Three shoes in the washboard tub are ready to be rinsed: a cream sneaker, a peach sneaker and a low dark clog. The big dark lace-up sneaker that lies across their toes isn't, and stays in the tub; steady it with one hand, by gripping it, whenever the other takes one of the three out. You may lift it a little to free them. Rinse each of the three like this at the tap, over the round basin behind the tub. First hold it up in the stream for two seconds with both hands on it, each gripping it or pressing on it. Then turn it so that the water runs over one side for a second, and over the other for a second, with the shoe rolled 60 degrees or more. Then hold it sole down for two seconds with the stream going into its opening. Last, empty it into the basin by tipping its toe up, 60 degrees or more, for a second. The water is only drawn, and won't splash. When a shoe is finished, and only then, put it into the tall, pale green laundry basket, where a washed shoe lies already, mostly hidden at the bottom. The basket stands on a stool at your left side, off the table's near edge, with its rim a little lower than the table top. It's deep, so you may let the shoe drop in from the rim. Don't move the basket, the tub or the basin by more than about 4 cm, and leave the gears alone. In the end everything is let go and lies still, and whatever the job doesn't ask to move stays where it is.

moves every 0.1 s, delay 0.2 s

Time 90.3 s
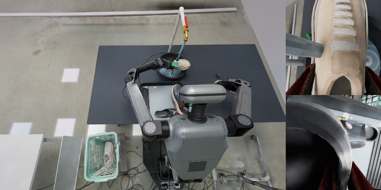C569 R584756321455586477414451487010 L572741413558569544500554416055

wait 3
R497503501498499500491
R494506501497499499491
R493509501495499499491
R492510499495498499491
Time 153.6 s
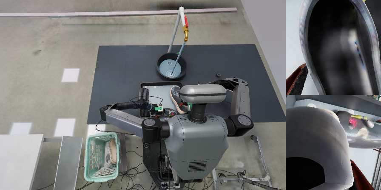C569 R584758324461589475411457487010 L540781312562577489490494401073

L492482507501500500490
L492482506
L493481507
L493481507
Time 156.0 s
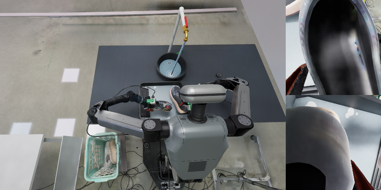C569 R584757325460589477411457487010 L526756321570571488490494401073

L500489503501500497490
L499490504
L500490504
L500490504
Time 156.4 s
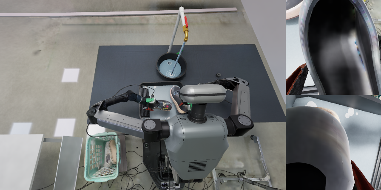C569 R584757325460589477411457487010 L526754321571569488490494401073

L500491503501500498490
L500491502
L500492502
L501491502
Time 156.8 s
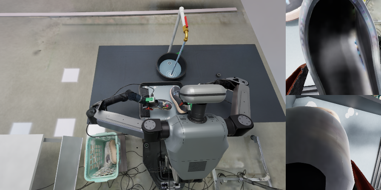C569 R584757325460589477411457487010 L525753322572568488490494401073

L501491502
L501491502501500498490
L501491502
L501492503
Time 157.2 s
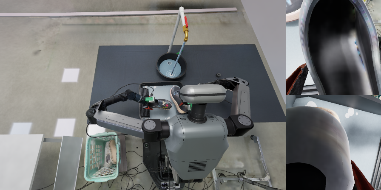C569 R584757325460589477411457487010 L525752323572568489490494401073

L501492502
L501491502501500498490
L500491502
L500492502
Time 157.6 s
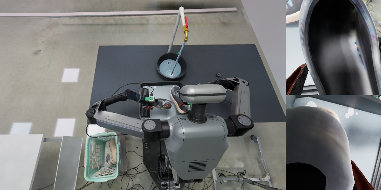C569 R584757325460589477411457487010 L525751323573567489490494401073

L501493502
L501493502
L501493501
L501494501
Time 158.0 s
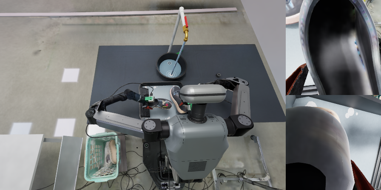C569 R584757325460589477411457487010 L525751323573567489490495401073

L501495500
L501497500
L501498500
hold
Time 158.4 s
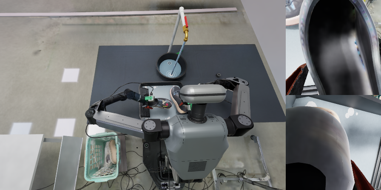C569 R584757325460589477411457487010 L525749324574567489490495401073

hold
L501501506501500499490
L504504521503499499490
L509509542506498500490
L518511562510499500490
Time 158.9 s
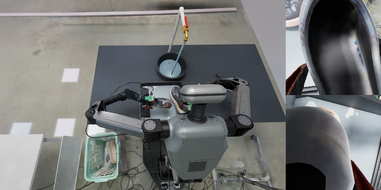C569 R584757325460589477411457487010 L525749325574566490490496401073

L528510577513500500490
L539507588515501500490
L549502593516501500490
L558496594517501500490
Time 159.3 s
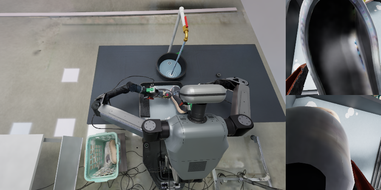C569 R584757325460589477411457487010 L529754351573568503494510401073

L566489590517502500490
L571484582517502499490
L573479572517502499490
L569478559515502500490
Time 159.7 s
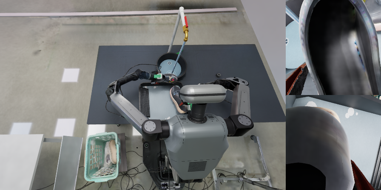C569 R584757325460589477411457487010 L545754388572567519496531405073

L562478545512502500490
L550480532509502500490
L534486518506502500490
L518492508504501500490
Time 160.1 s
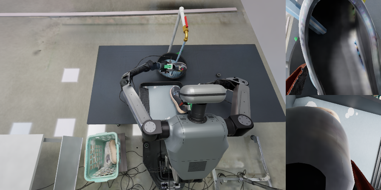C569 R584757325460589477411457487010 L566747410571563531496547412073

L507496503
L501498503
L500497503
L500497503
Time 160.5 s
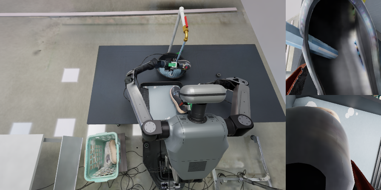C569 R584757325460589477411457487010 L572745413571562532494551414073

L500497503
L501498502
hold
hold
hold
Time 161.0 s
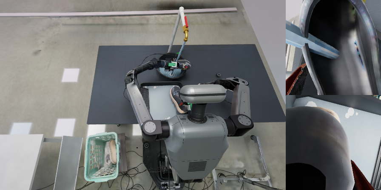C569 R584757325460589477411457487010 L572745413572562533494551414073

hold
R496503498502499500491
R493506497504499499491
R490508496505497498491
R488508494504496499491
R487507492504496500491
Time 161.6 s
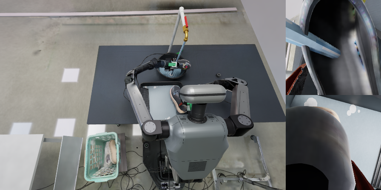C569 R583759325462590480410459485010 L572745414571562533495552414073

R485507491504496500491
R485507491504495500491
R484507489505495500491
R485508489505495500491
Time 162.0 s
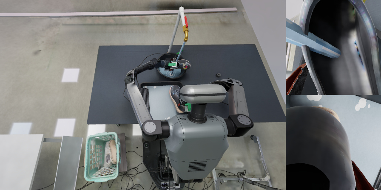C569 R582763326467594487408465480010 L572745414571562533495552414073

R485508488505494501491
R486508488506494501491
R488508490506493500491
R489504489503494501536
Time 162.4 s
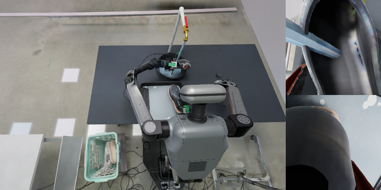C569 R580767326471596496408471474010 L572745414571562533495552414073

R489500490500497503536
R492499490498498503527
R494500491498498502508
R494500491497498502500
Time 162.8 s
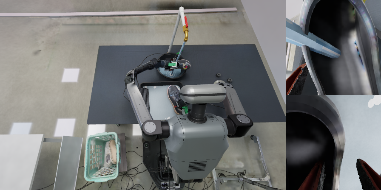C569 R578769326472596501409474468040 L572745414571562533495552414073

R494500491497498502500
R496500494
R499495495
R502489497
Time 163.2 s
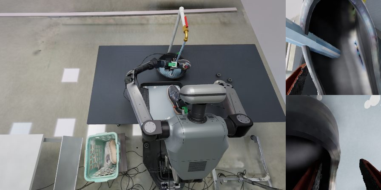C569 R577768325470595500410472468044 L572745414571562533495552414073

R503485500
R504484503
R505485503
R506485503
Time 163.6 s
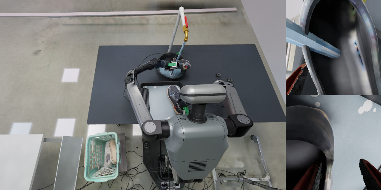C569 R578765323470595497410471467044 L572745414571562533495552414073

R506485504
R506485504
R507485503501501500540
R507485503501501500540
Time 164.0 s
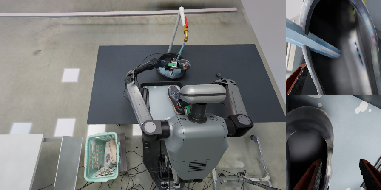C569 R579759323470595497410471466044 L572745414571562533495552414073

R507485503500502501533
R507485504499504502515
R509486504499506502506
R509486503499507503500
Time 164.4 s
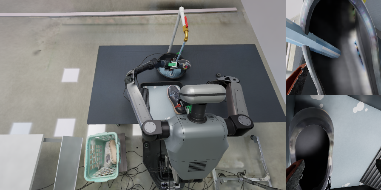C569 R582754323469595497410470468087 L572745414571562533495552414073

R509486503498507503500
R510486503498507503500
R510486504498507503500
R510487503498507503500
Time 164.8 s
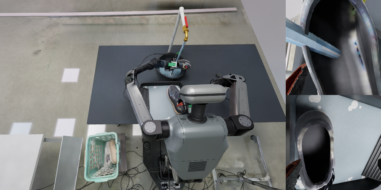C569 R584749323465594497409465477090 L572745414571562533495552415073

R511488504498508503500
R511488503498508504500
R508492503499505502500
R505496503
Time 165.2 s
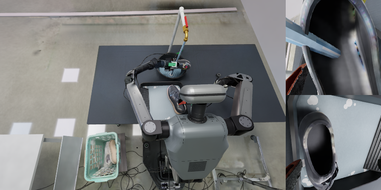C569 R588745323460592497409460487090 L572745414571562533495552415073

R501498502
hold
hold
hold
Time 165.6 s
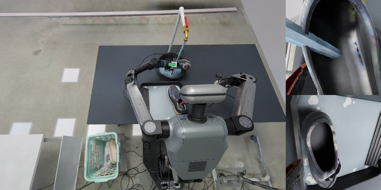C569 R589743324459591498409459490090 L572745414571562533495552415073

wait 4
R499500504499502501500
R495500514495509503500
R491500530491518505500
R488498548488526507500
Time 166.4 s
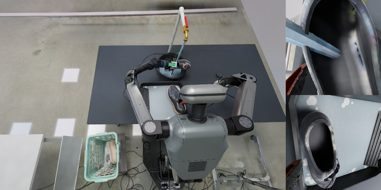C569 R588743324458591497410458492090 L572745414571562533495552415073

R489495565486533510500
R494491580485537513500
R504488592486540516500
R515483600488541518500
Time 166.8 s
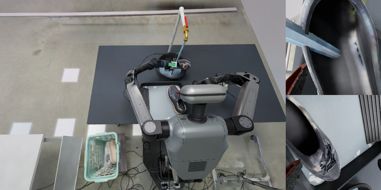C569 R582741344446584498421450535090 L572745414571562533495552415073

R526480600490539518500
R534477594492536518500
R538478581495531516500
R536482562497523512500
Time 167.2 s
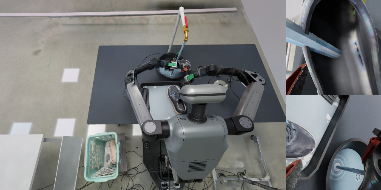C569 R587734382429569518467446577090 L572745414571562533495552415073

R525489538499514507500
R511495516500506503500
R503499503
hold
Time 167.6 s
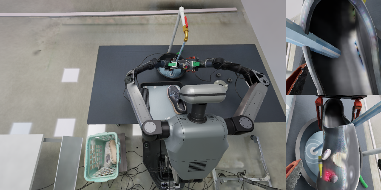C569 R598728404428559536499447585090 L572745414571562533495552415073

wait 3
R497504503
R493507505500499500500
R490509505
R487511504500498500500
R486512503
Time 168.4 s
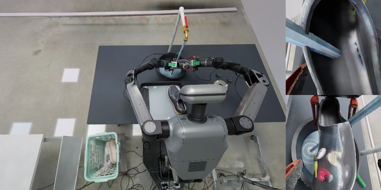C569 R597728406427558537500446584090 L572745414571562533495552415073

R487512503500498501500
R487511503
R488511504
R490508501
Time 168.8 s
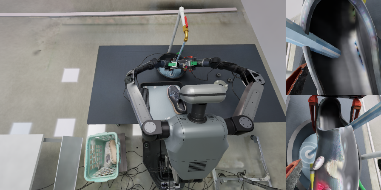C569 R593731408426557536499445584090 L572745414571562533495552415073

R491508501
R492508502
R491508502
R491508501
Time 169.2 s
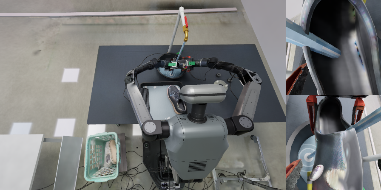C569 R590733409426557536499446584090 L572745414571562533495552415073

R492508501
R492508501
R493507501
R493506501
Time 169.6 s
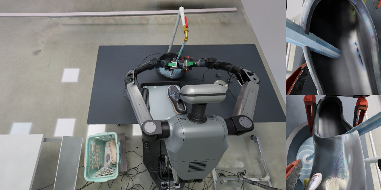C569 R588735410426557535498446584090 L572745414571562533495552415073

R494506501
R494506500
R494506500
R494506500
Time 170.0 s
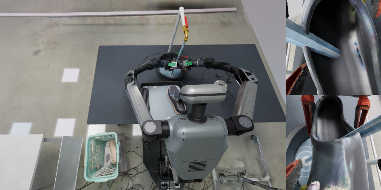C569 R586736411426557535498446584090 L572745414571562533495552415073

R495505500
R496505499
R496505499
R496505500
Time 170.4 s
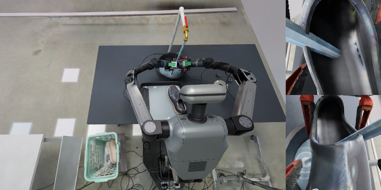C569 R585737411426557535498446584090 L572745414571562533495552415073

R496505500
R496504500
R495504499
R495505499
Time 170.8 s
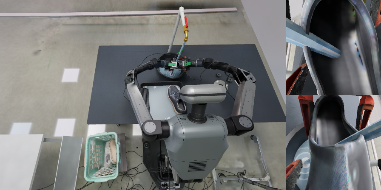C569 R585738412426557535499446584090 L572745414571562533495552415073

R496505499
R496505500
R496505500
R496505499
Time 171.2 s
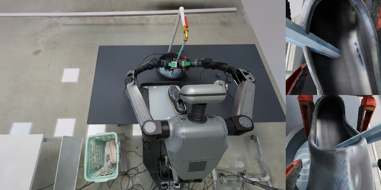C569 R584739412426557535499446584090 L572745414571562533495552415073

R496504499
R497504499499499500460
R497503499499499500460
R498502500500500500460
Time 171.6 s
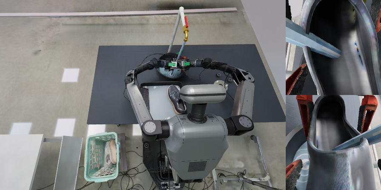C569 R583739412426557535498446584084 L572745414571562533495552415073

R499502500500500499460
R498502499500499500460
R498501499500499500460
R499501499500500500460
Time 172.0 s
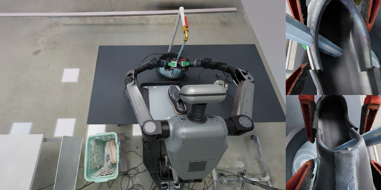C569 R583739412426557535498447584061 L572744414571562534495552415073

hold
hold
hold
hold
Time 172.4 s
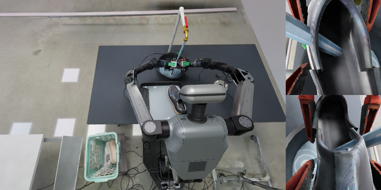C569 R583740412426557535498447585061 L572745414571562533495552415073

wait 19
L500500500500500500520
L500500500500500500520
L500500500500500500516
R499496502 L494502502
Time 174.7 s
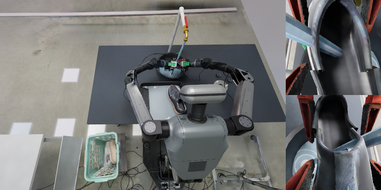C569 R583741412426558535498447585060 L573744414572561533495552414082

R499495502 L492502503
R499495502 L494502502
R499496501 L495501502
R500497501 L493497499
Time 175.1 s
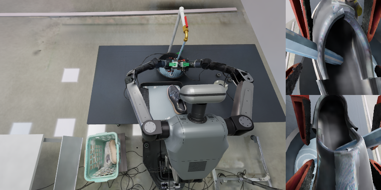C569 R583741412426558534498447585060 L574744413572561533495552415091

L490494497
L487491496
L486491496
L486491495
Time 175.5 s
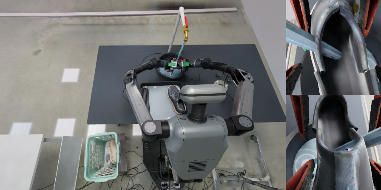C569 R583740412426558535498447585060 L571743413572561533495552415091

L486491495
L486491495
L486491495
R501500500507500497490 L486492494
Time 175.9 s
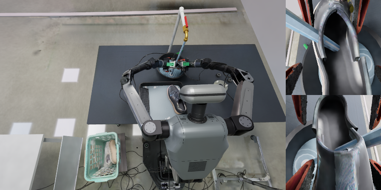C569 R583740412426558535498447585060 L567739410572561533495552415091

R502500499513500495490 L486492494
R501501495515500495490 L486492494
R503505495515500495490 L487492494
R504506494515500494490 L487492493
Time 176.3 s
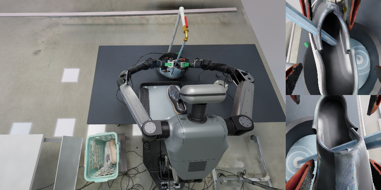C569 R583739413428555542496436577060 L563736408572561533495552415091

R505506494514501494490 L487493493
R504505494515501494490 L486493493
R504505495515501494490 L486493493
R503506495514500494490 L487493492
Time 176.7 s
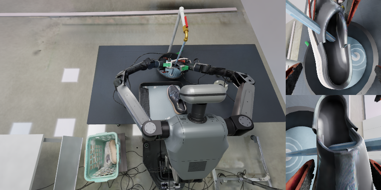C569 R584739412433549555491420560060 L559733405572561533495552415091

R504506495514501494490 L487493492
R504506495515501495490 L487493492
R503506495515501495490 L487493492
R503507496508501496490 L487493491
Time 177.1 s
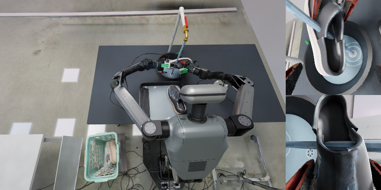C569 R584738412436540566485410540060 L555731401572561533495552415091

R502506497 L487494491
R502503498 L487494491
R502502499 L488494491
R502502499 L491496494
